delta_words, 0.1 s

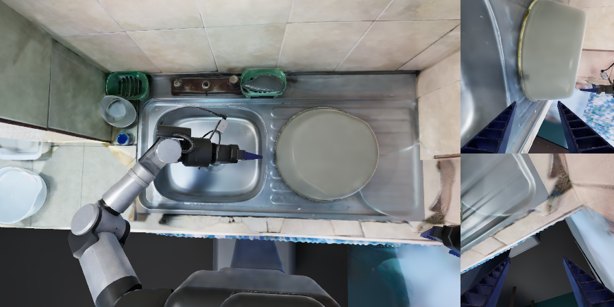R 495 740 -187, -6 99 -11, 85 0 -52, 80. L 14 826 50, 91 42 0, 42 -91 0, 61. Camera 896, -8 99 8, 100 8 0

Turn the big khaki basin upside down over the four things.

R right 0 tipaway 0 open 1 L left 25 up 34 away 1 tipaway 0 open 2
